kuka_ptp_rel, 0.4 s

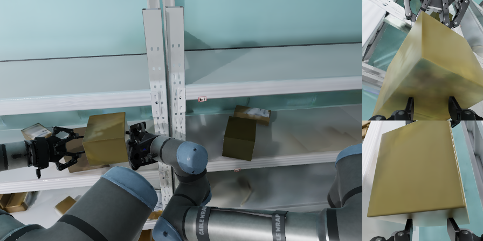R joints -23 -91 -114 6 72 -72, 446 201 202, 63 71 -31, 36 8 93, 48. L joints -24 -73 -103 -148 30 209, 421 348 201, 62 -72 -30, -54 -12 -84, 47. Camera -181 -5 696, 83 4 -55, 3 -100 -2

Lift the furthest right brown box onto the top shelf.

R: PTP_REL {A1 1.77, A2 3.67, A3 -3.15, A4 -0.72, A5 -2.43, A6 0.78}
R: GRIP(47.5)
L: PTP_REL {A1 0.71, A2 2.80, A3 -0.85, A4 -2.29, A5 1.35, A6 0.62}
L: GRIP(46.3)
